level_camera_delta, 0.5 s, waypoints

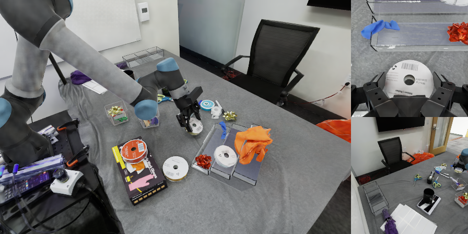R 57 550 559, 37 90 -23, -52 0 -85, 78. Camera 617, -4 67 74, 100 5 0

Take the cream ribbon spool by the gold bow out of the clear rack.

R488531506500500500460
